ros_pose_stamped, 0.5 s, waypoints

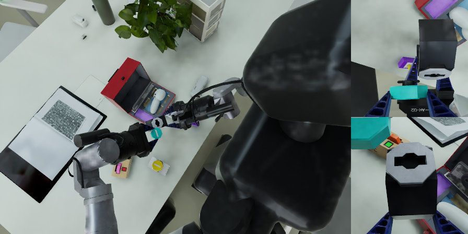R 314 39 107, 62 60 -50, 77 -58 26, 48. L 304 127 182, -15 -54 -83, 78 -58 23, 44. Camera 154 190 918, 15 -22 -96, -83 -56 0
right_pose: {position: {x: 0.3136, y: 0.0395, z: 0.1070}, orientation: {x: -0.745, y: -0.444, z: -0.484, w: 0.115}}
right_gripper: {position: 0.0476}
left_pose: {position: {x: 0.3037, y: 0.1268, z: 0.1818}, orientation: {x: 0.868, y: 0.401, z: -0.190, w: 0.221}}
left_gripper: {position: 0.0438}

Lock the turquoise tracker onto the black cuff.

right_pose: {position: {x: 0.3132, y: 0.0416, z: 0.1080}, orientation: {x: -0.745, y: -0.443, z: -0.485, w: 0.117}}
right_gripper: {position: 0.0040}
left_pose: {position: {x: 0.3203, y: 0.0902, z: 0.1806}, orientation: {x: 0.845, y: 0.381, z: -0.256, w: 0.273}}
left_gripper: {position: 0.0002}
